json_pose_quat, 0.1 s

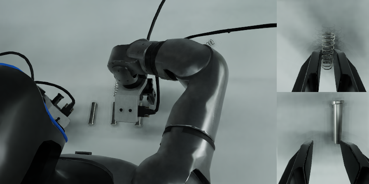R 223 -16 32, -17 -3 -98, 6 100 -4, 36. L 188 220 13, 0 0 -100, -80 60 0, 15. Camera -3 -198 708, 34 26 -90, 9 -96 -25
{"right": {"position": [0.223, -0.016, 0.032], "rotation": [0.086, -0.033, -0.996, 0.018], "gripper": 0.036}, "left": {"position": [0.188, 0.220, 0.013], "rotation": [0.001, -0.450, 0.893, 0.001], "gripper": 0.015}}

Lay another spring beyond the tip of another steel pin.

{"right": {"position": [0.265, -0.050, 0.052], "rotation": [0.002, -0.148, -0.989, 0.031], "gripper": 0.037}, "left": {"position": [0.186, 0.220, 0.014], "rotation": [-0.006, -0.452, 0.892, 0.004], "gripper": 0.000}}
